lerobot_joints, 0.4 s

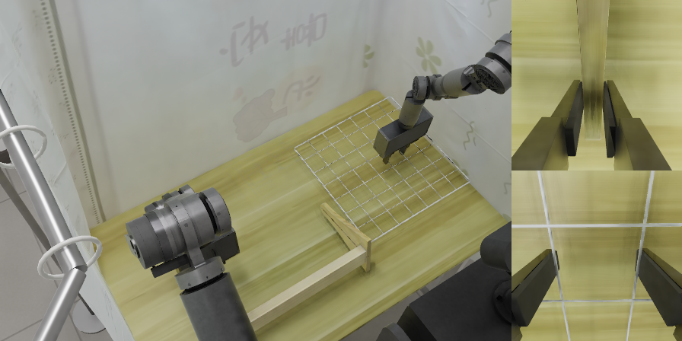R joints 14 100 67 74 41 36 -30, 539 -343 62, 4 -3 -100, 0 -100 3, 52. L joints -30 94 93 -84 -6 -50 3, 473 280 71, -22 0 -98, 0 100 0, 12. Camera -58 478 1364, 48 -29 -83, -52 -85 0
{"right_j1.pos": 13.6, "right_j2.pos": 100.4, "right_j3.pos": 67.3, "right_j4.pos": 74.0, "right_j5.pos": 41.2, "right_j6.pos": 35.8, "right_j7.pos": -29.8, "right_grip.pos": 65, "left_j1.pos": -30.4, "left_j2.pos": 94.1, "left_j3.pos": 93.2, "left_j4.pos": -83.6, "left_j5.pos": -6.3, "left_j6.pos": -50.0, "left_j7.pos": 3.0, "left_grip.pos": 15}

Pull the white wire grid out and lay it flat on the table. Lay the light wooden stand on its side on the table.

{"right_j1.pos": 7.8, "right_j2.pos": 97.6, "right_j3.pos": 69.2, "right_j4.pos": 68.8, "right_j5.pos": 37.5, "right_j6.pos": 36.1, "right_j7.pos": -27.3, "right_grip.pos": 44, "left_j1.pos": -26.3, "left_j2.pos": 93.2, "left_j3.pos": 92.8, "left_j4.pos": -79.6, "left_j5.pos": -4.8, "left_j6.pos": -53.2, "left_j7.pos": 2.7, "left_grip.pos": 0}
